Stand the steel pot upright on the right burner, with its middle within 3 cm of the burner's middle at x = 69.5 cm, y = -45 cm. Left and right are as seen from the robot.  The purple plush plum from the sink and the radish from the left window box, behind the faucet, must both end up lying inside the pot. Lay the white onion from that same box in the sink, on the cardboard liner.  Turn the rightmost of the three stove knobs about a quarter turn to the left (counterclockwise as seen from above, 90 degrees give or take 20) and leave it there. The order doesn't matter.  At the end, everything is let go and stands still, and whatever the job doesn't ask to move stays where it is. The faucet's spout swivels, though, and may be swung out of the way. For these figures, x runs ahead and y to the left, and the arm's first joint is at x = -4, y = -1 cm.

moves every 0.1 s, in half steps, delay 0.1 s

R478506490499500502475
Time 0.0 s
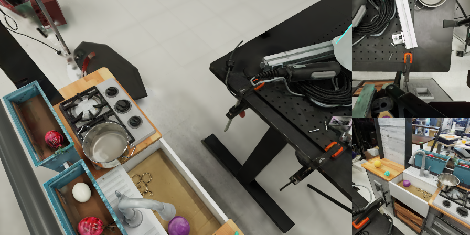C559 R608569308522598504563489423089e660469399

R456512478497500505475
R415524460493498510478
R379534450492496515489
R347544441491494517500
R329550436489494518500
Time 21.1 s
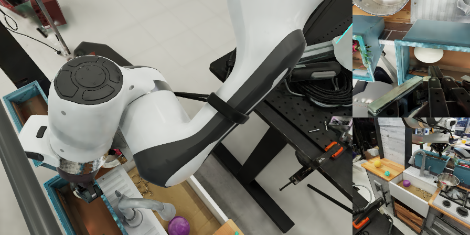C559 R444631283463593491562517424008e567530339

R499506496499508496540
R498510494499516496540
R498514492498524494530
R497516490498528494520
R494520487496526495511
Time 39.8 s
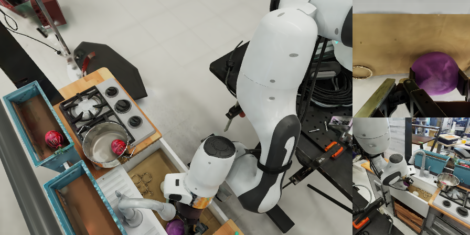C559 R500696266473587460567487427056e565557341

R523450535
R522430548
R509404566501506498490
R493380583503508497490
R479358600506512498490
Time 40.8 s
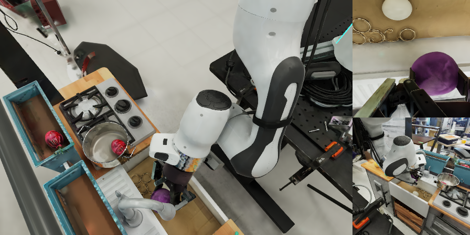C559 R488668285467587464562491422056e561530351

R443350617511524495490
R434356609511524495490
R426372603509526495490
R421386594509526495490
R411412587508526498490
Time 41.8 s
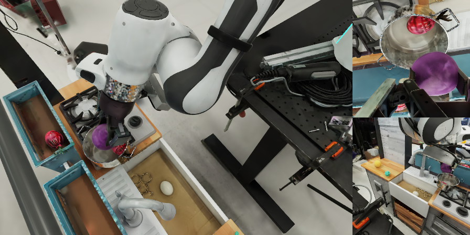C559 R453635316461590482544501410056e565512358

R450544513498512501490
R473548508498512501490
R487532506498510501490
R491512505498510501490
R489492505498508501490
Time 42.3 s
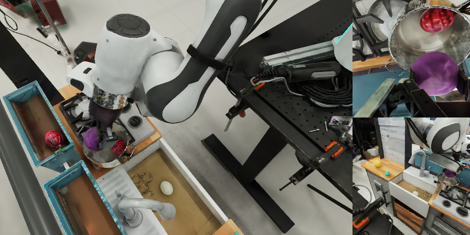C559 R446644318461591485541502409056e561522357

R490484507497508503490
R492482509496508501490
R495486510498508501490
R498488509498508501490
R502490506
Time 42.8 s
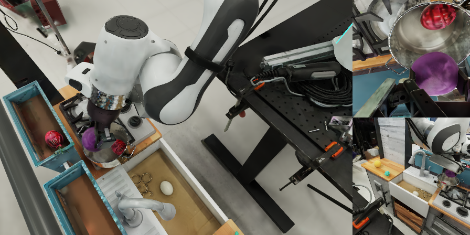C559 R445644318460590485539502408056e561523356

R505492503
R504492501
R505494503
R507496502
R507498504
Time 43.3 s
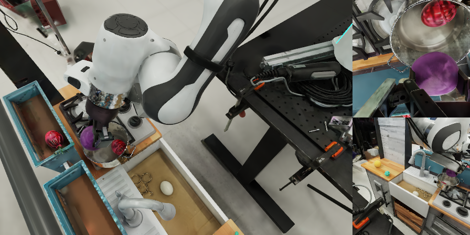C559 R444643319459590485537501407056e561523356

R507500502
R504500501
hold
hold
hold
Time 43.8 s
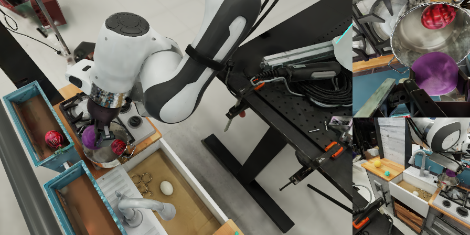C559 R445643319460590485537501407056e561522356

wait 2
R498516499499500502490
R497532497497502505490
R494552495497502505490
R490570493497502505490
R485578490
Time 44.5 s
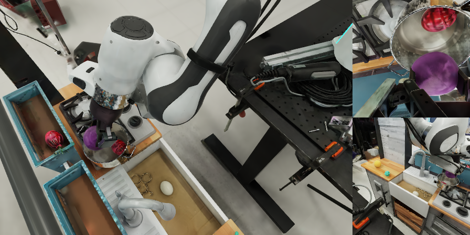C559 R446645319459590485537501407056e561523356

R476578488
R469566488
R467554489
R470536490497500505514
R474524491497500503511
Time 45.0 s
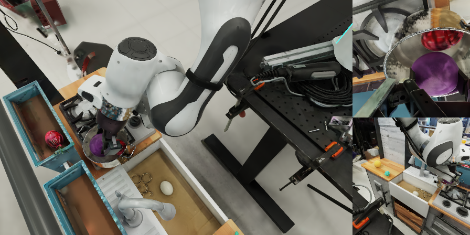C559 R446656319459590485536501407056e559531355

R477514492497500503511
R479510494497500503505
R498488499
R514470504
R518454511498502501500
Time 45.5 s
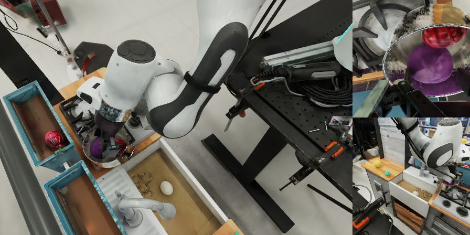C559 R444656318457589485536502407067e559533355

R525442520499504496500
R524434545499514490480
R523432570498522486480
R522444604498532480484
R523456627499540475494
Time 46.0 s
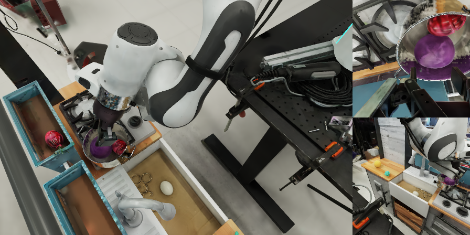C559 R445647324457589487529500404050e561525356

R517478643500548471500
R510494647499552469500
R503514645497554470500
R493528640496554472500
R481548635497552474500
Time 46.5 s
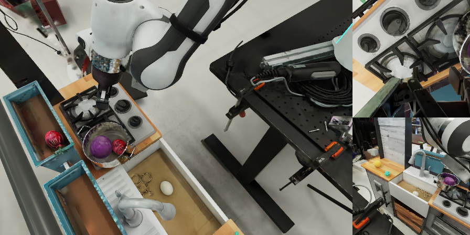C559 R446644351469595498498497400048e561519361

R472566631497550476500
R467580616498544478500
R465586600497538482500
R470580567497526488500
R474572539498518492500
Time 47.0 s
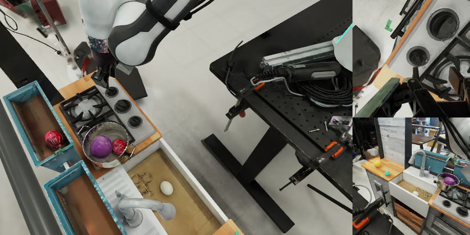C559 R444653375483599504468499405048e557529367

R486550515498510494500
R492532500499504496500
R495516497
R498508499
R498504499
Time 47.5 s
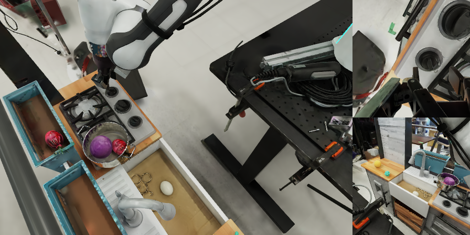C559 R443660379485599505463499407048e556538370

R498506499
R500506500
R500508500
R500508500
R499508502
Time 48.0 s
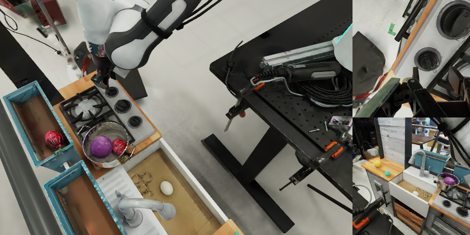C559 R443660378486599505463499407048e556538370

R497506505
R497502505
R499500504
hold
hold
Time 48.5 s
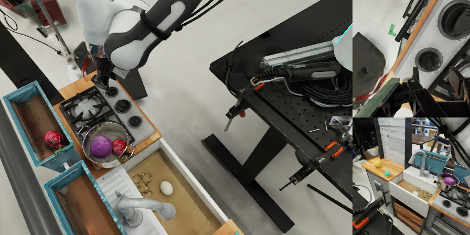C559 R442661379486599504463499407048e556540370

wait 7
R499504498502490499500
R499508498502480499500
R496518499506462498500
R494526500508448498500
R490530503508448498500
R488530508506452500500
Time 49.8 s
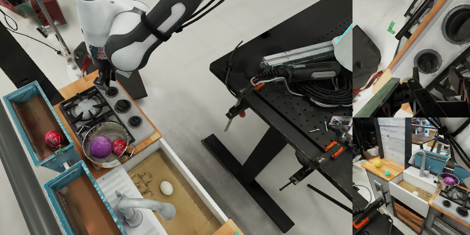C559 R443662378487599504478501402048e556541370

R486536510504464501500
R484540511504474501500
R483542507502484501500
R483542505502488501500
R485532505502492501500
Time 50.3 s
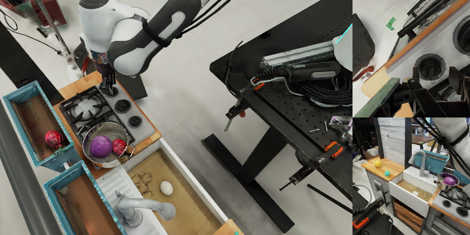C559 R442668379487599504494503400048e555547372

R485522505502492501500
R487512506502494501493
R488506508502494501493
R490504507502494501488
R491504505501494502493
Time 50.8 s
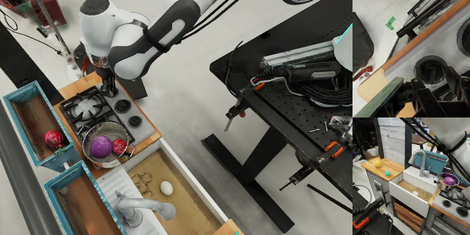C559 R441671379487599504495504400040e556552373

R494506502501496502461
R496506499501496502466
R498506499502482501466
R499504498504468501466
R499504498508436500490
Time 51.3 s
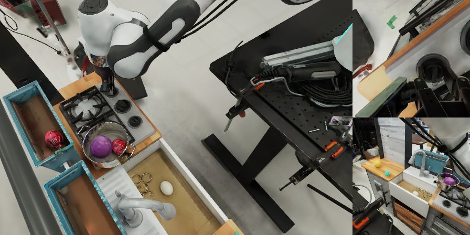C559 R441671379487599505500505400034e556553374

R499504498512410499490
R499506498514386498490
R499506498516372497490
R498506501518366499490
R498506501518362499490
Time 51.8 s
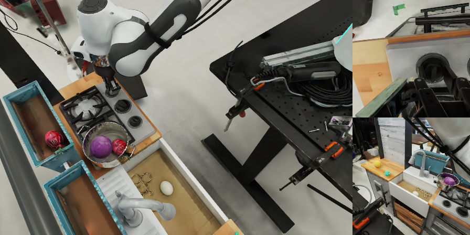C559 R441670379488599504559510420033e556553377

R498506501518368499490
R498508501516374499490
R498508501513398500490
R496508501511422503490
R496508501507452504490
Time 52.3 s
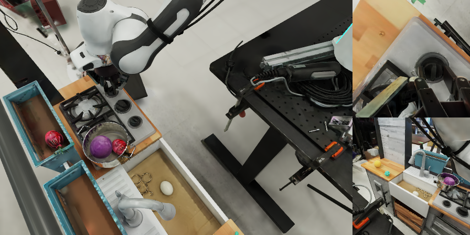C559 R442670380488599503598512484033e556553380

R496508501506472505490
R496508501504486505490
R496508501502492506490
R496508501502494506490
R496508501502494506490
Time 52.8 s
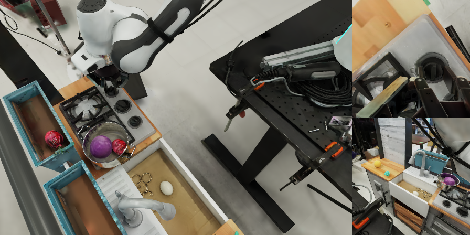C559 R442670380488599503599512499033e556553381

R496508501502496506490
R496508501502496506490
R496508501502496506515
R496508501502496506515
R496506501502496506515
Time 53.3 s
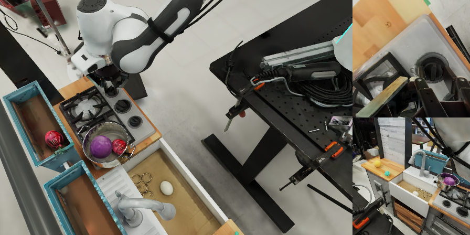C559 R442670380488599504599512499036e556553381

R498506499501496504508
R508486493
R519464492
R526440482498504501482
R532420474495508497482
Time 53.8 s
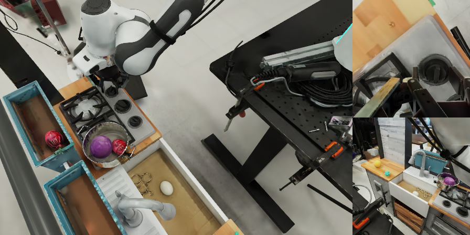C559 R441670380484599504599516501046e556551381

R543404448491522496486
R554394422486532496500
R565398393482544495500
R574404374478550496500
R579418366476556497500
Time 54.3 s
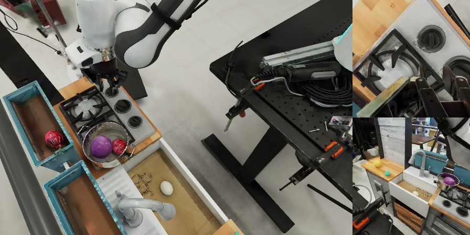C559 R442657369482598499598517488031e556535379

R582428368476558495500
R581440370474560495500
R577448373474562497500
R570460371474562497500
R566468370474562497500
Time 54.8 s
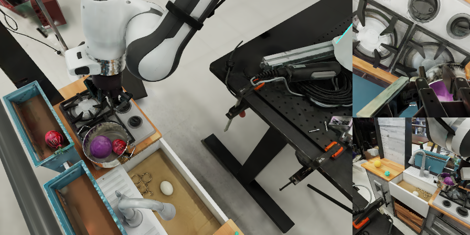C559 R451647342479597489588514455031e559520370

R555478369476562497500
R546486372476560497500
R534494390480554497500
R527500407485548498500
R519508442489536499500
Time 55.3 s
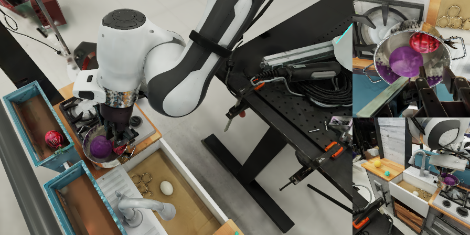C559 R458645315475595481569504428031e562517359

R512516469493526498500
R507516494497518497500
R502510508499514498500
R498502509499512498500
R497498503499510498500
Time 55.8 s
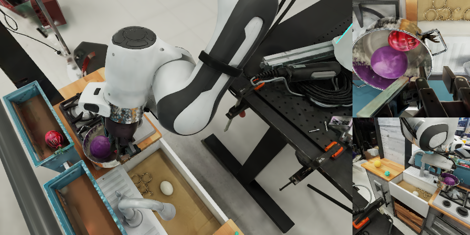C559 R460648309473594481562501421031e563518354

R500496500499510498500
R499496498498510499500
R499496498499506498500
R499496498
hold
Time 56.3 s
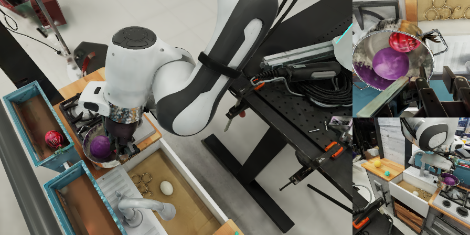C559 R460648309473594481559501419031e563519353

hold
R503500503
R503500503
R504500501
R504500501
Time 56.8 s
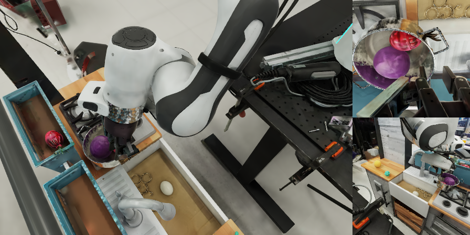C559 R459648309472594481558501419031e563519353

hold
hold
hold
hold
hold
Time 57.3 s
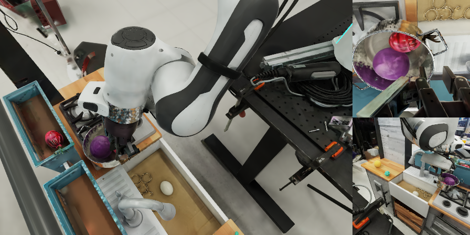C559 R460648309473595482558501419031e563519353

R492512494499504502500
R483526486499506502500
R478546481499506502500
R473562479499506502500
R474566483
R475562485
R476546490
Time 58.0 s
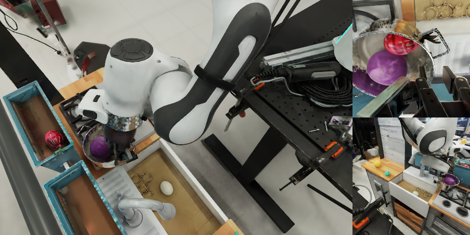C559 R458654307473595481557500418031e562524352

R479530492
R484518494499502504470
R488514495501502504470
R491512496501502502473
R491512496501502502483
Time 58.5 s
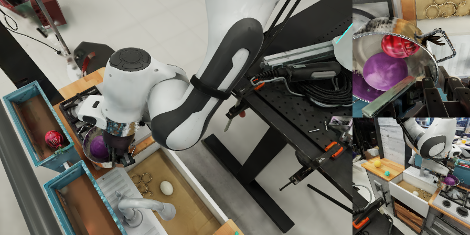C559 R456657307472594481556500417012e561529351

R493512498501502502492
R497514497501502502493
R505494503500500500493
R510474507
R498464528
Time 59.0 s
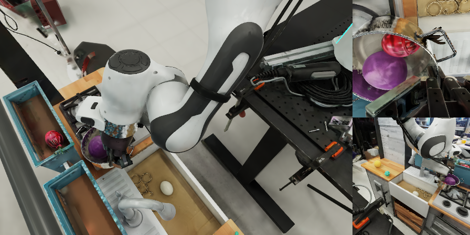C559 R455657306471594482556501417008e561530350

R486454546
R464456582
R448460607
R436468623
R428474625
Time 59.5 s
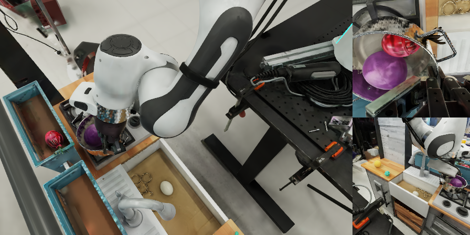C559 R450654317471594484554502416008e560529355

R424480618496494501493
R421486613496494501493
R421494600496492501493
R420498590497492503493
R433514563495492506493
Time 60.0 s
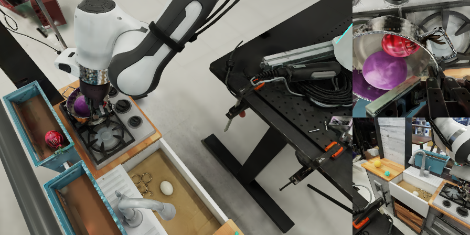C559 R437652341473595484553501415008e557535366

R445530541495494506493
R468536520497494505493
R483532507497494505493
R488516503497494505493
R500500500500500500493
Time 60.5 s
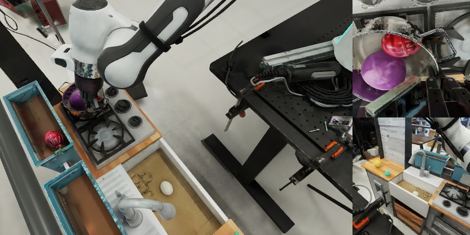C559 R431657348472594483554501416008e556546370

hold
hold
hold
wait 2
R502500501500500500523
R502498501500500500523
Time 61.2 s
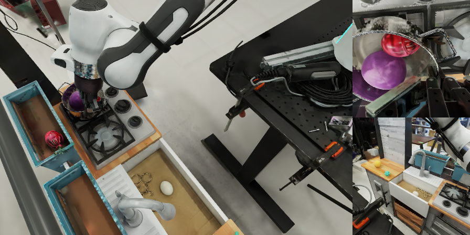C559 R431657347472594483554501416008e556547370

R502498501500500500521
R501496502500500500511
R512476507
R524458510
R534426517
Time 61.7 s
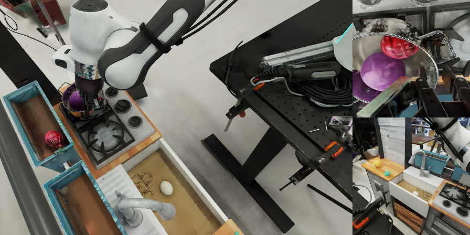C559 R432657347472595483554501416030e556545370

R542398523
R542394523
R540402522
R531432514
R521462506
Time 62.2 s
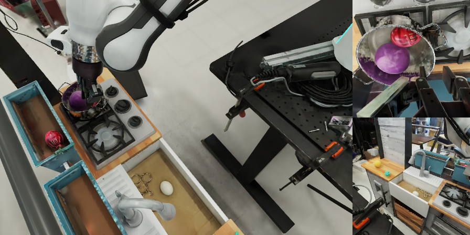C559 R434643350471594484552502415030e557531371

R518484503
R515494500
R513494500
R508492500
R506488500
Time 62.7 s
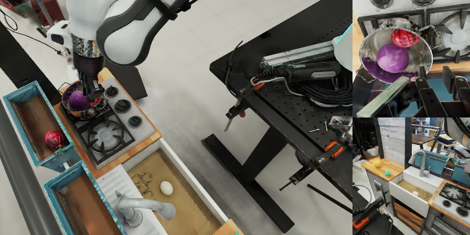C559 R436642351472595484552501415030e557527371

R504488501
R504488501
R504490501
R504492499
hold
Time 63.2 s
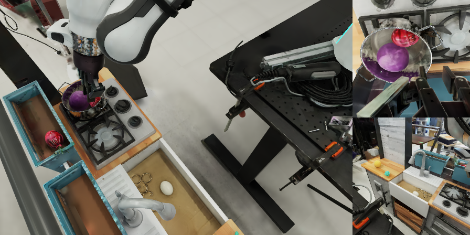C559 R436640351472595484553501415030e558525372

hold
hold
R498504501
R496502501
R496502501
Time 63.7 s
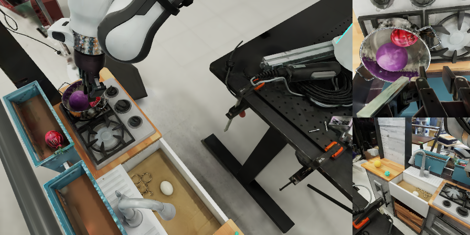C559 R437640351472595483554501416030e558524372

R496502501
R496502499
R496502499
R496502499
R496502499
R496502499
R496502499
R496502499
R496502499
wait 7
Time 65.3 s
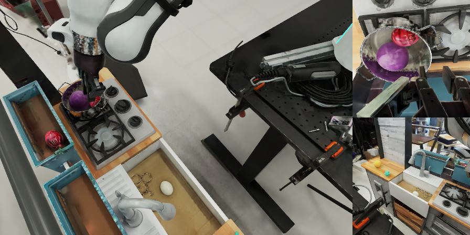C559 R436640351472594483554501416030e558525372

hold
hold
hold
hold
hold
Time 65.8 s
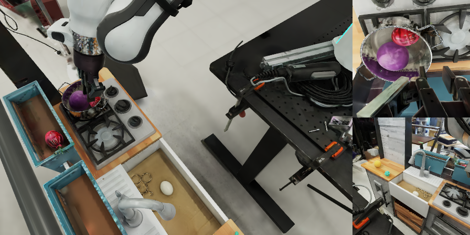C559 R436640351472594483554501416030e558525372

hold
hold
hold
hold
hold
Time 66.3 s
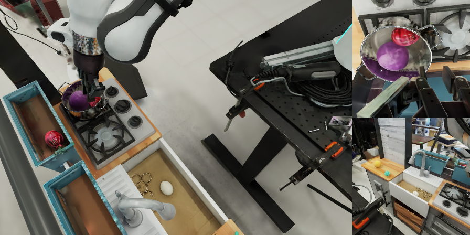C559 R436640351472594483554501416030e558525372

hold
hold
